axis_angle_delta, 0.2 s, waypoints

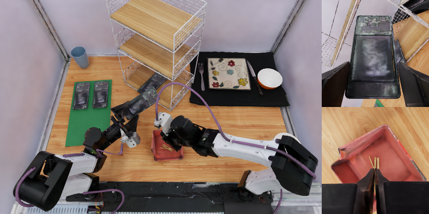R 190 5 99, 38 64 -67, 86 -52 0, 1. L 283 140 182, 66 -75 9, -30 -36 -88, 75. Camera -162 5 971, 51 2 -86, 1 -100 -2

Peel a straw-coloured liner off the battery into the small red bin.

right position: 0.1 0.1 0.1; rotation: 0.68 -0.73 -0.07 0.5; gripper: 2.3
left position: -0.1 -0.1 -0.2; rotation: -0.72 0.69 -0.10 4.5; gripper: 3.4
